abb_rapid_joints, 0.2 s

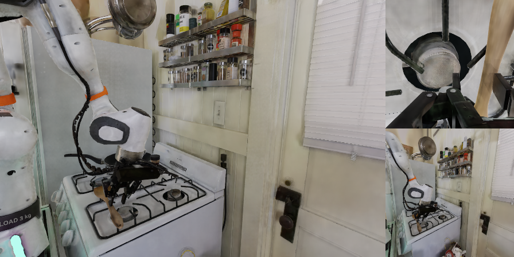R joints 16 -9 -22 -168 13 147 -107, 275 8 75, -19 20 -96, -98 -1 19, 39. Camera 76 -645 464, 63 75 -17, 77 -64 3
MoveAbsJ [16.2,-8.6,-21.8,-168.3,13.0,146.9,-107.3], vmax, fine, tool0;
g_MoveTo 39.3;

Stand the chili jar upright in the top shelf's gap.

MoveAbsJ [14.4,-16.9,-21.8,-165.6,9.5,137.2,-103.4], vmax, fine, tool0;
g_MoveTo 39.5;
